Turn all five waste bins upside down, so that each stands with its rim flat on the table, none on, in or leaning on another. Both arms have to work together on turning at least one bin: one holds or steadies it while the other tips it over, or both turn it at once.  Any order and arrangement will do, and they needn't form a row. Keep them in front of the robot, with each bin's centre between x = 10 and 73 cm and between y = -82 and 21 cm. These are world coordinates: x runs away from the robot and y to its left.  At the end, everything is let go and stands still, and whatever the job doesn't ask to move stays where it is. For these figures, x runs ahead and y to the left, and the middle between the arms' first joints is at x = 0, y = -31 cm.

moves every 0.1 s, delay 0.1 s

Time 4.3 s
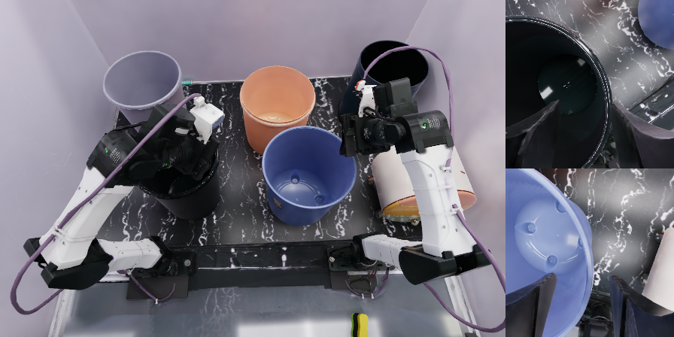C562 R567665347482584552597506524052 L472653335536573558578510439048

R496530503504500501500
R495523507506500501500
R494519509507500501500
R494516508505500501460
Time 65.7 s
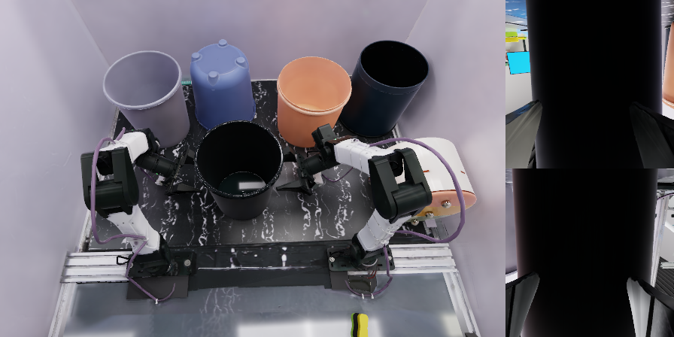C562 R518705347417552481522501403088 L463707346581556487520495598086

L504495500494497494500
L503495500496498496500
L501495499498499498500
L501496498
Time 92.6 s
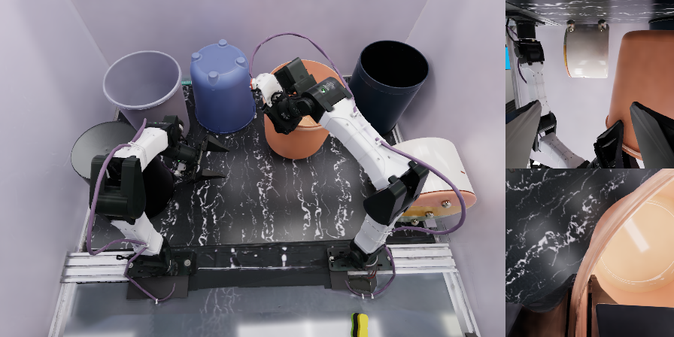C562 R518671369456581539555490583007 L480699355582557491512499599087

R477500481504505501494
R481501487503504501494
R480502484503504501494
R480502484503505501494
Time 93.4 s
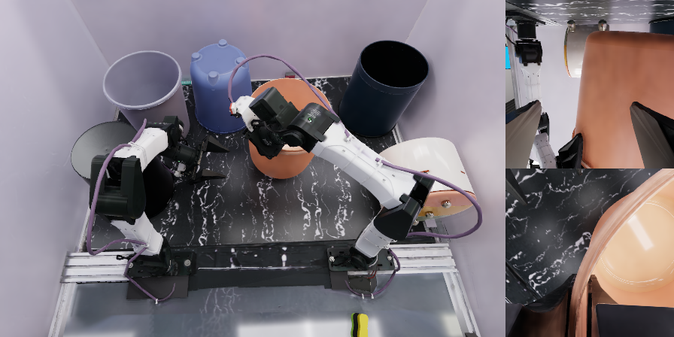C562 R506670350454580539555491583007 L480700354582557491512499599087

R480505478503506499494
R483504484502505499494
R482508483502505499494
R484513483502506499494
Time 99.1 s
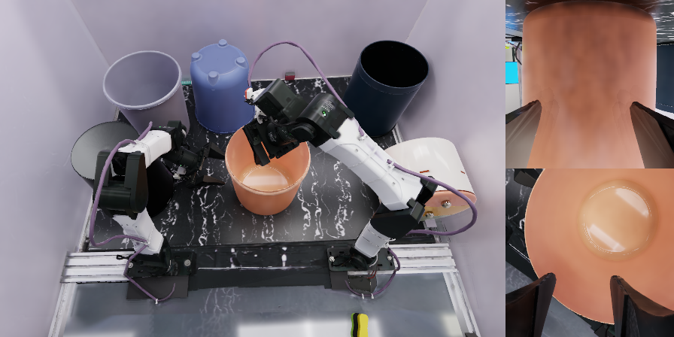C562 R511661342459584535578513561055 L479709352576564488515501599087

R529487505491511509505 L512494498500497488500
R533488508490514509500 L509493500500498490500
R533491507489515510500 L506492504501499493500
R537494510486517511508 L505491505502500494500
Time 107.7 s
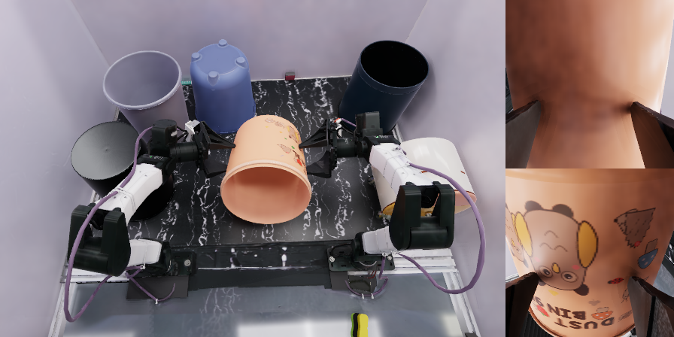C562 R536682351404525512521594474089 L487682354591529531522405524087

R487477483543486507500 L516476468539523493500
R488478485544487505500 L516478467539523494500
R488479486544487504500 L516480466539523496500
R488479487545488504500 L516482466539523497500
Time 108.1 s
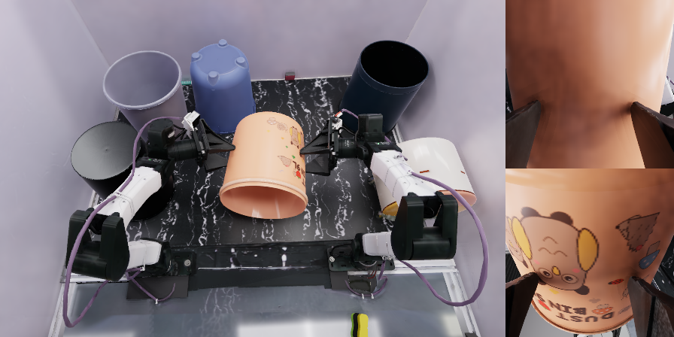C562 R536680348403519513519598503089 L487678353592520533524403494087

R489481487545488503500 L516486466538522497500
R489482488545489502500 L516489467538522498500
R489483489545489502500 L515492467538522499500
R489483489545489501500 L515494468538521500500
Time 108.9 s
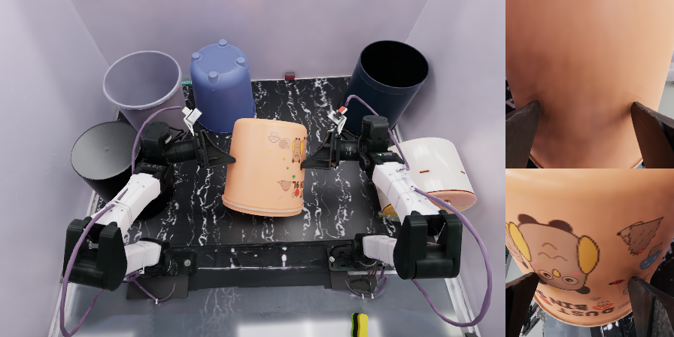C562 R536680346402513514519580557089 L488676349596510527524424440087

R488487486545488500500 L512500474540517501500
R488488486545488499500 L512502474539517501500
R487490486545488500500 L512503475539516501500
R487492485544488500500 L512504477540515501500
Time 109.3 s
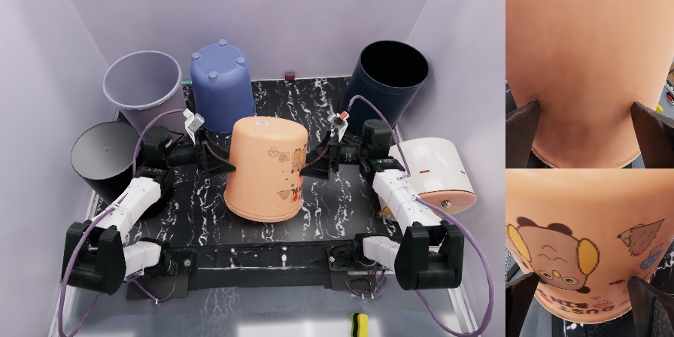C562 R536682345402513516520559578089 L488678347597508523523445420088

R487493485545487500500 L512505477540515501500
R487492486546487500500 L512505478541514500500
R487492486546487501500 L511505478541513500500
R487494485546487501500 L511505478541513499500
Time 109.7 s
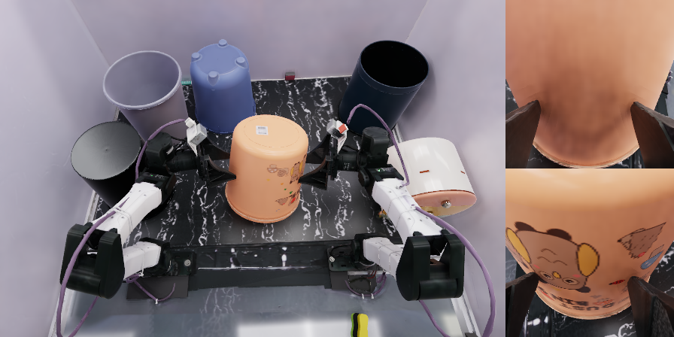C562 R536686344402513518521534592089 L488682346598507520522470407088

R487498486544487502500 L511509480539512498500
R487501489542488502500 L512512483537512497500
R488504492532488503500 L511515486527511497500
R488503494524489503500 L511515488518510497500
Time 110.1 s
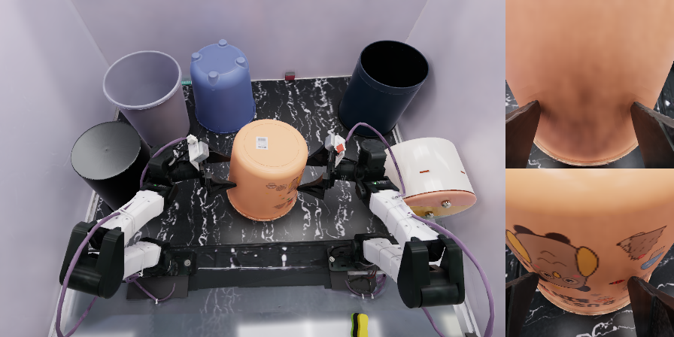C562 R536694343403512520521511597089 L488690344598505520520494402088

R488493494520488504500 L510504487514510496500
R488492493517489504500 L509501487511509496500
R489494491513489504500 L509501486509509497500
R489496490511489504500 L508503486507509497500
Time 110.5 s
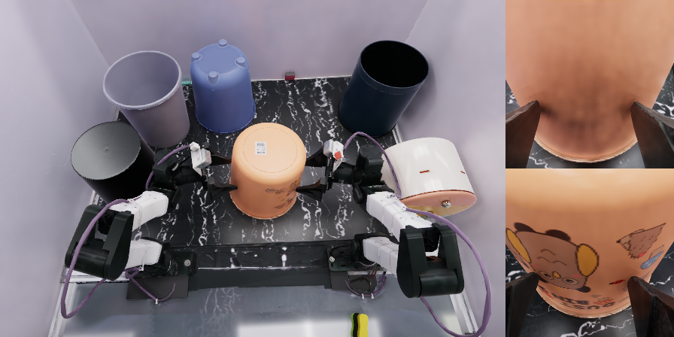C562 R536698345403511521522503598089 L488696346598504521521499402087

R490498490508490503500 L507503486506509498500
R492499488506491503500 L506502485505508498500
R493501488503492502500 L505501485505508498500
R494503489502493502500 L504500486505508498500
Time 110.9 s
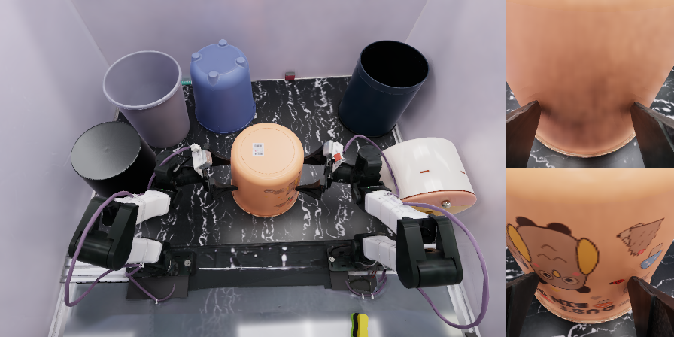C562 R536699347403509521521498598089 L488698347598505522522499402087

R495505490501494502500 L503502488504507498500
R496506490500495502500 L502504488503507498500
R496506489499495501500 L503504487502507498500
R496505488498495501500 L503503486502507499500
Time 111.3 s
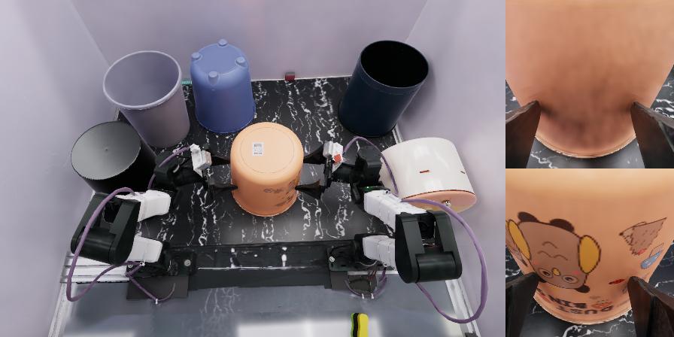C562 R536699348402508521520495598089 L488699347598503521521501402087

R496505488497495501500 L503503485501506499500
R496505488497495501500 L503503485501506500500
R496505488497495501500 L503503485501506500500
R496504488497495501500 L503503485500506500500
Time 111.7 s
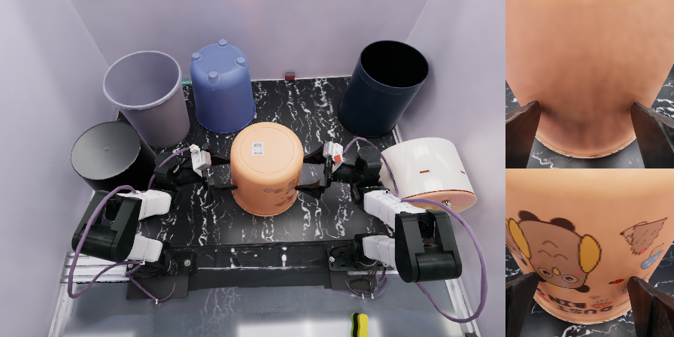C562 R536699348402508521520495598089 L488699348598503521521501402087

R496504488497495501500 L503503486500506500500
R496504489496495501500 L503503487499506500500
R497504489496496501500 L503502488499506500500
R497504490496496501500 L503502489498505500500
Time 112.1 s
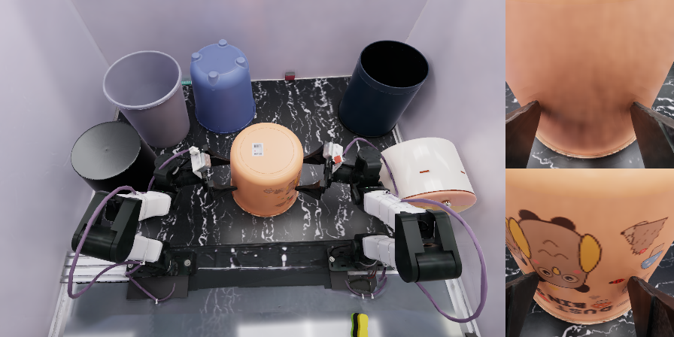C562 R536699347402508520520495598089 L488699347598502521521503402087

R497504490496496501500 L503502489498505500500
R497504490496496501500 L504502490498505500500
R497504490496496501500 L504502490498505500500
R497504490496496501500 L504502491498505500500
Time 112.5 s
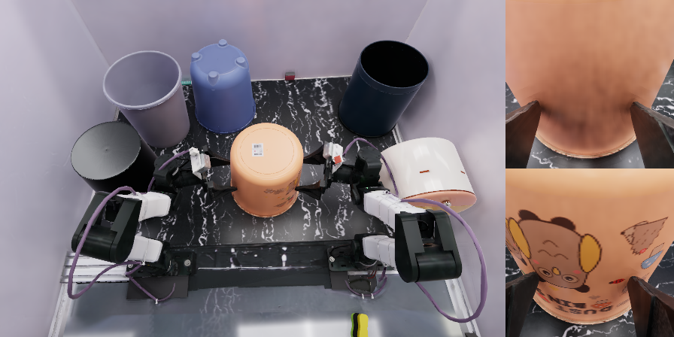C562 R536699347402507520519495598089 L488699346598502521521504402087

R497504490496496501500 L504502491498505500500
R497504490496496501500 L504502491498505500500
R497504490496496501500 L504502491498505500500
R497504490496496501500 L504502491498505500500
R497504490496496501500 L504502491498505500500
R497504490496496501500 L504502491498505500500
R497504490496496501500 L504502491498505500500
R497504490496496501500 L504502491497505500500
R501504493496496501500 L499502494498505500500
R506504496496496501500 L494502496498505500500
R514500500496498501500 L487502496497503500500
R520494506497500501500 L480503498497499501500
R525478515499506500493 L478505495496492502500
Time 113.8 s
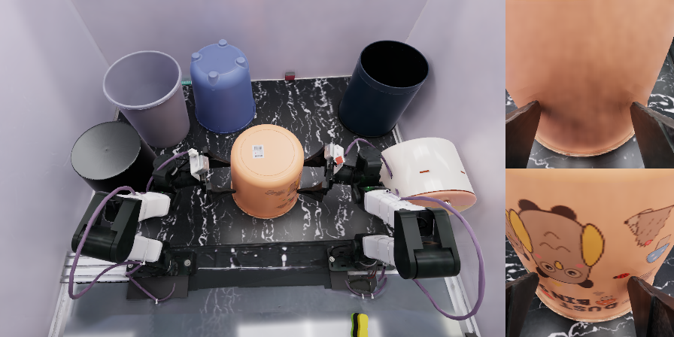C562 R537701345401507515516500599089 L487699344599502515515503401087

R528463524504512498494 L477506494496485503500
R528456527507515497495 L479506494497481504500
R528456529507516496493 L481509500496478505500
R530461532505516496493 L481513506494476506500
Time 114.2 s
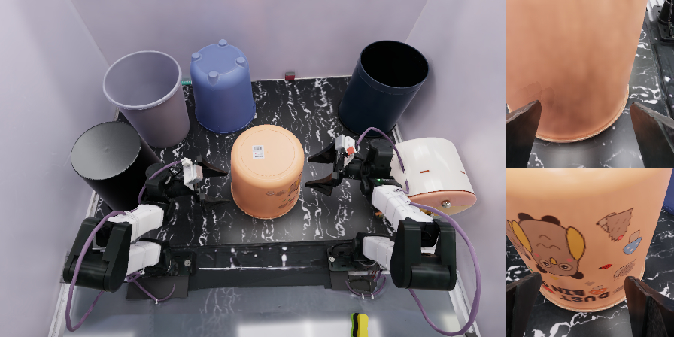C562 R543694348402507521521503598081 L483699336599503517517502401087

R532463537503517496495 L481516508491474507500
R527471531504514496500 L484516511492478506500
R527474534504514495494 L487517510491478507500
R528476539503514495494 L490519509491478508500
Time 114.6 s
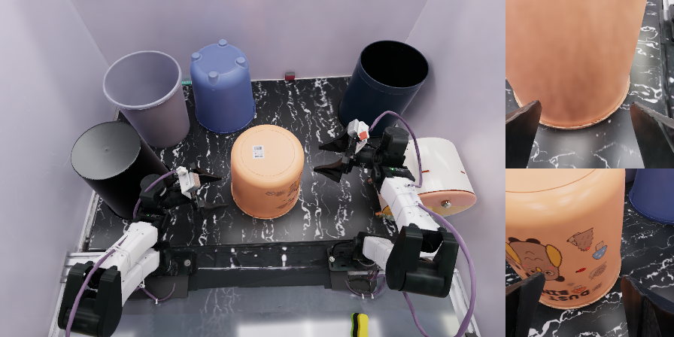C562 R549684354405508529530504595075 L481699333596505529529502404087

R532471546503516494495 L492521507490477509500
R529475540505514494500 L490517510492479508500
R529477541505515493493 L489517513492478508500
R529478543504515492494 L489521513490477508500
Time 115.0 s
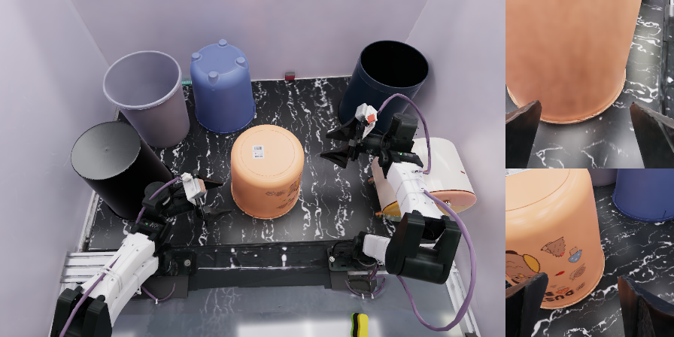C562 R554679363407510535535507593069 L482701329593511535535500406087

R533474551503517491495 L491517510493477508500
R530477543504515491500 L491513511494480507500
R530478542504516491493 L489514514494478507500
R530478543503516490493 L488514515494477507500
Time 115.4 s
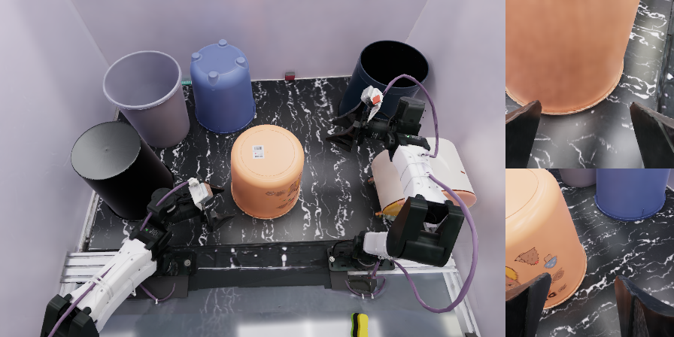C562 R558674372409513540542509591062 L484704326590518540541497409087

R533474550502518489495 L491510513496477507500
R531477543503516490500 L490507514498480505500
R531478541502517489493 L489507516498478505500
R532477541501518488493 L488505518499477505500
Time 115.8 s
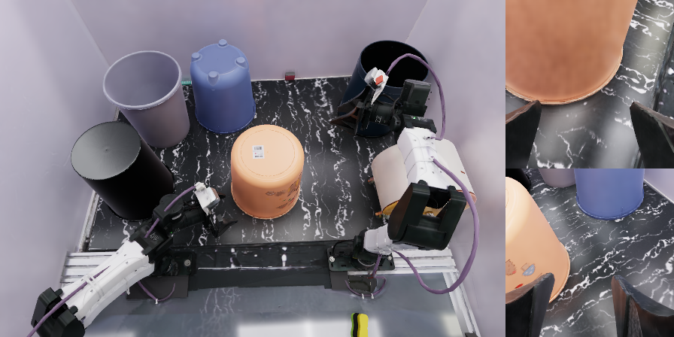C562 R562669382413519546548510587056 L485708323586525544547496412087

R534472547501519487495 L490504515500477504500
R536471549501520485500 L493503514501477504500
R537473547500521485500 L493502517501474503500
R535477541500520486500 L492501519502474503500
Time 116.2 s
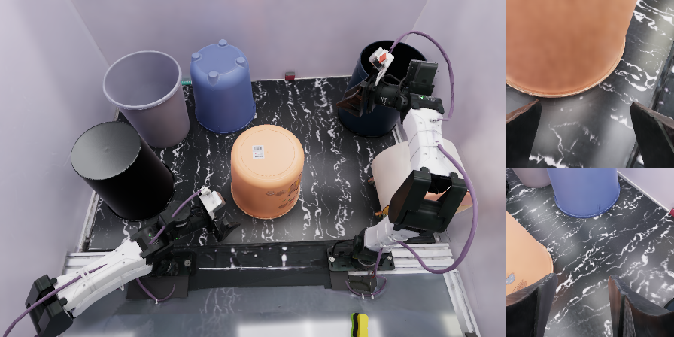C562 R567663394420527554558509581050 L487711321582529549552497415087

R538482541499520486500 L494500522502472502500
R539485542498520486500 L498494525504471500500
R538486540499518487500 L500488527505472498500
R540493540499518487500 L506481528507471495500
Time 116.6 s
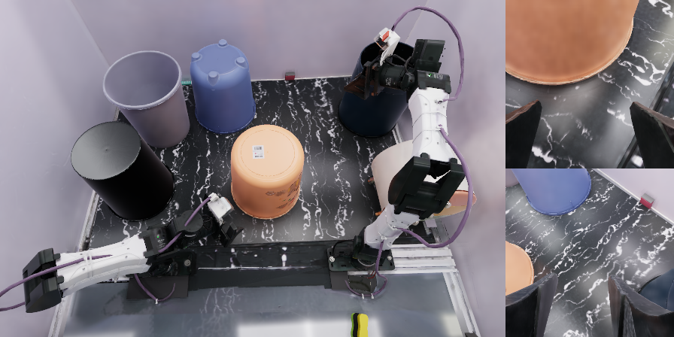C562 R574659405430536561568508573050 L489717318574538555560500420087

R541499538498518487500 L511471532509470491500
R543499539499518487500 L516465533510470489500
R544502539499518487500 L519463535510473488500
R543504536499517487500 L520463539510474487500
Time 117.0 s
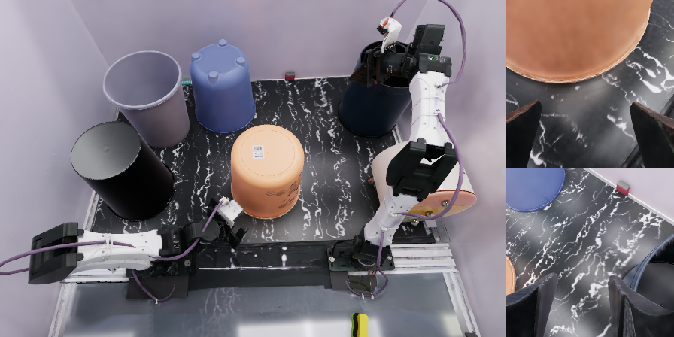C562 R581662415438545565575508566050 L492720319564542564569506428087

R536499526501514489500 L519464542509477487500
R529493517503512491500 L518466543508480487500
R524488508504509492500 L521468549508481488500
R522486507505509493500 L524468553508480488500
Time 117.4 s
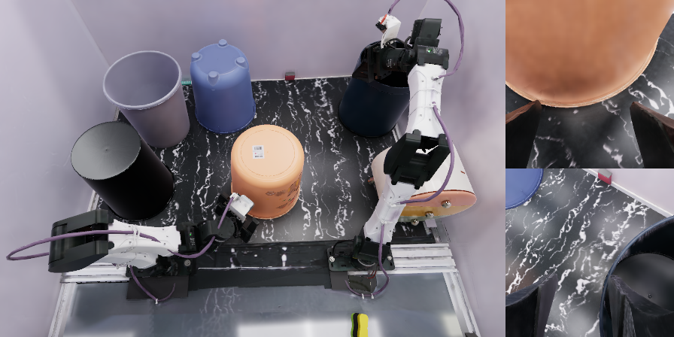C562 R585665421444551566579508561050 L498719325558539572576507435087

R521486507505508493500 L529470556507481490500
R520486509507508493500 L531469558508481490500
R518486508507507494500 L527468556508482490500
R515488507506505495500 L526470557508482490500
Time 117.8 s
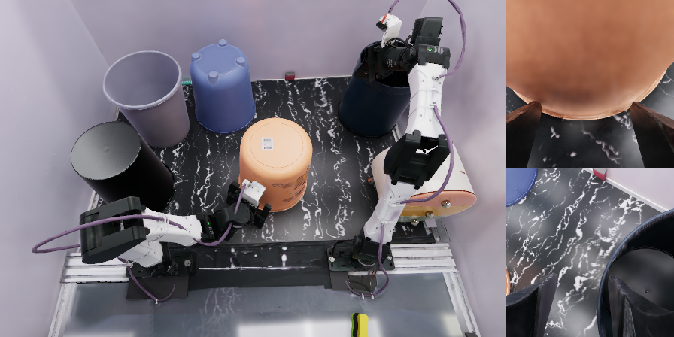C562 R586665421448553567581506558050 L506719336551538577582506443087

R512488506506504496500 L524473557508482492500
R508488503505502498500 L521474557507482493500
R503490502504501499500 L519475559507482494500
R499492500 L516477560507481495500
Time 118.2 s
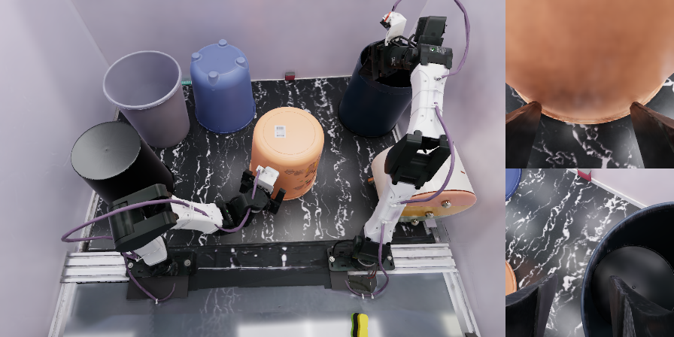C562 R590664423453552571584501555050 L516717347547536581586504449087

R497493499 L513480559507481496500
R497494498 L510482560506480497500
R497495497 L507484561506479498500
R497495497 L504484560505479498500
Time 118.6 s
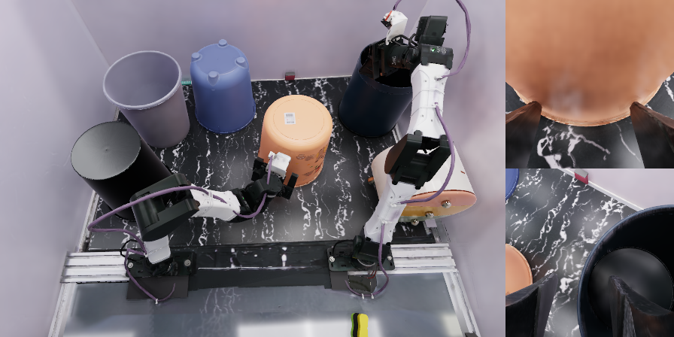C562 R591664424453551572584500555050 L525716358542534584589503454087

R497495497 L502486562505479499500
R497496497 L500487563505478500500
R497499498 L498488562505478500500
R498501499 L496489563504478500500
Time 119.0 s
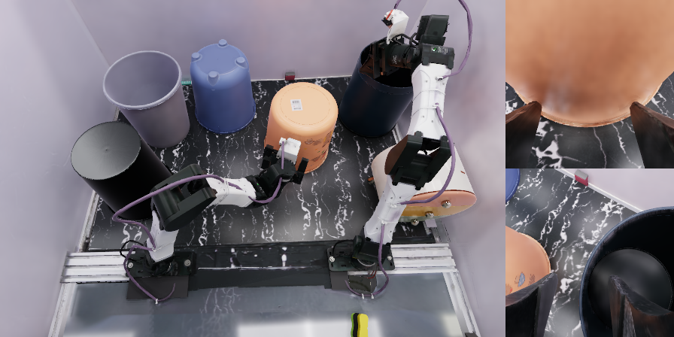C562 R591662423453551573584499554050 L533715371536533588592503461087

R498503499 L493489563504478500500
R498503500 L491489562504478500500
R498503500 L490490563504478500500
R498503500 L488491564503478500500
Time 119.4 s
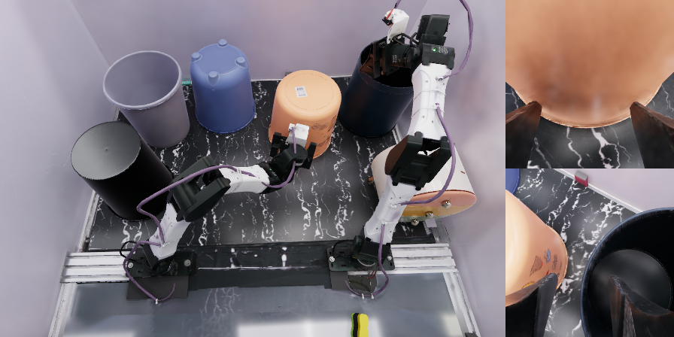C562 R590662423453550573584499554050 L539714384529532590595503469087

R499503500 L486492561503478500500
R499503500 L483492560503479501500
R499503500 L480493555503479501500
R499503500 L479492551503480502500
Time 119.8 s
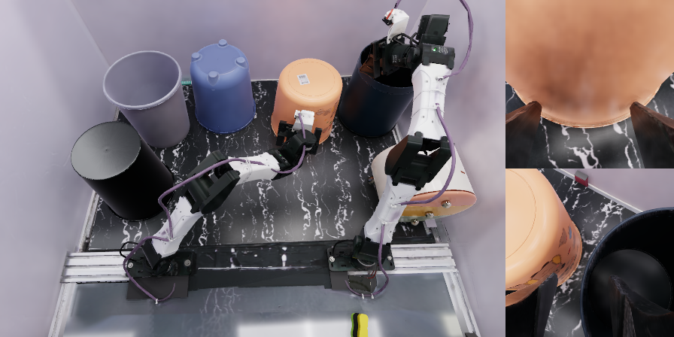C562 R590662423453550573584499554050 L543714397522532592597502476087

R500503500 L476493542503481502500
R500503500 L473494538503482502500
R500503500 L472493535503483502500
R499502500 L472493535503483501500
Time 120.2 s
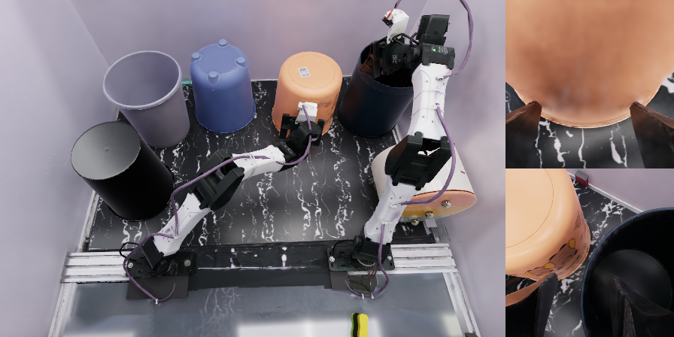C562 R590662423453550573584499555050 L545715404518532593598503480087

R499502500 L472492535504483501500
R500502500 L471492534504483501500
R501502500 L471491530504484501500
R501502501 L470491530504484501500
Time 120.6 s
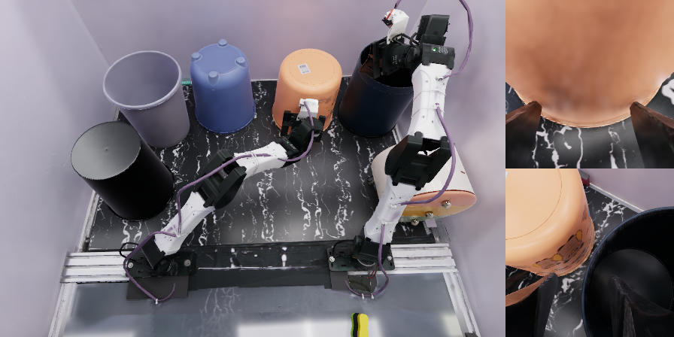C562 R590662423453551572584500555050 L546715408515532593598503483087

L470491530504484501500
L470491531504484500500
L470491529504484500500
L469491526504485500500
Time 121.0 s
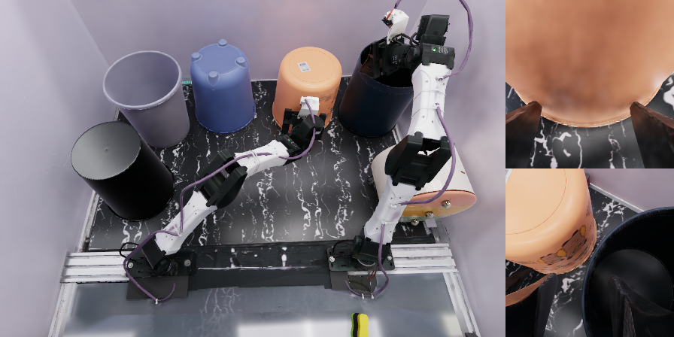C562 R590662423453551572584500555050 L547715410514533593599503484087

L469490524504485501500
L469490524504485501500
L469490524504486500500
L469490524505486500500
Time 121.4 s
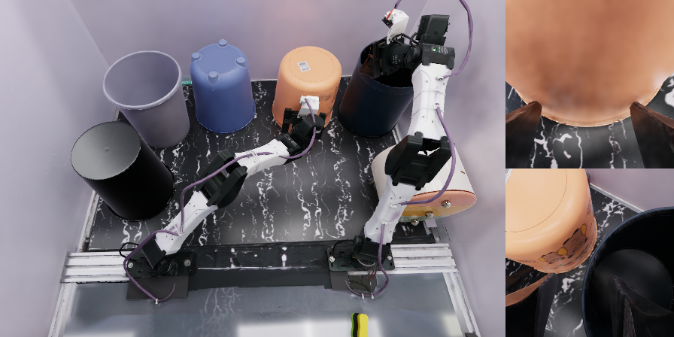C562 R590662423453551572584500555050 L546715410513533593599503485087

L470491521505486500500
L476491516504488500500
L486492509504491500500
L496493501503495500500
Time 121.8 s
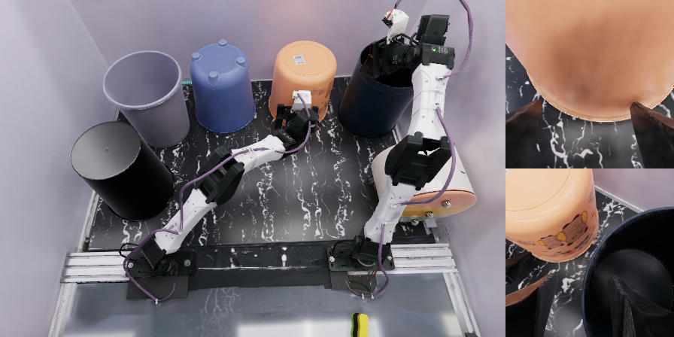C562 R590662423453551572584500555050 L539714416504531595600504494087

L502496496
L505498496
L506499496
L506499497
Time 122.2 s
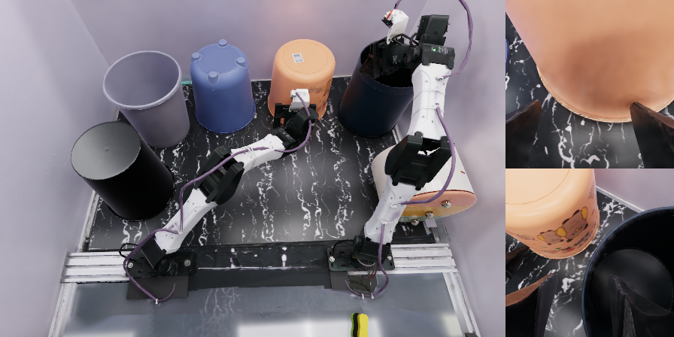C562 R590662423453551572584500555050 L537713417499529596600505499087

L505500498
L504501498
L503500499
L503500499
L503500499
L503501499
L502501499
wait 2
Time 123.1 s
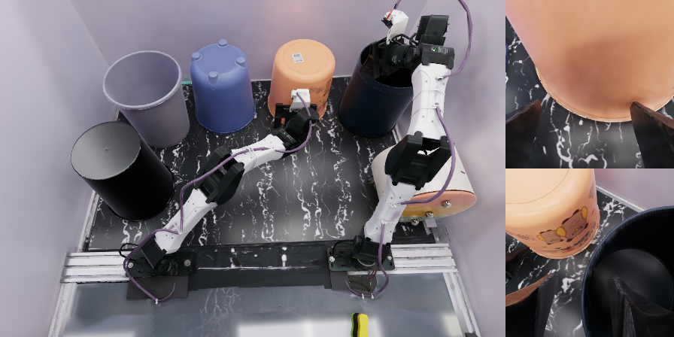C562 R590662423453551572584500555050 L538713417500529596600504499087

hold
hold
hold
hold
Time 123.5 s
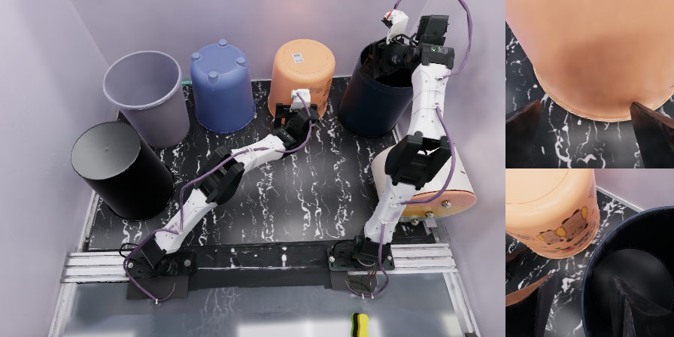C562 R590662423453551572584500555050 L538713417501529596600504498087

R500508500498500499500 L499501495
R499516500497500498500 L499501490
R500530500495500497500 L492502483495499496500
R501544500493500495500 L485500477491498491500
R501546500492500494500 L478489476487496485500
R501536501495500493500 L476475476485494479500
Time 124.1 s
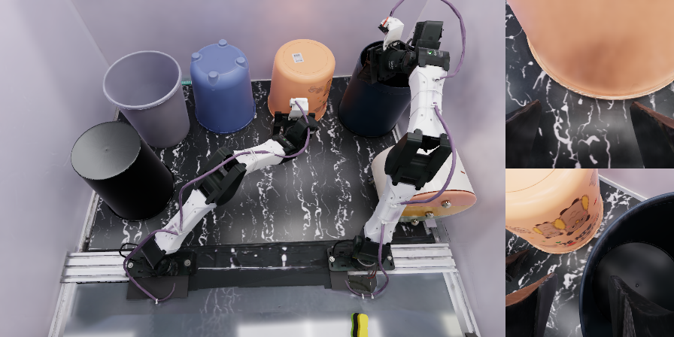C562 R590670422452555568583504555050 L536721411501536593600504497087

R502520502499500493460 L474470478484492477500
R503515502500501495460 L469478478482491477500
R504510501500501496462 L464491477479491479500
R503506501500501496489 L463500474477491481500
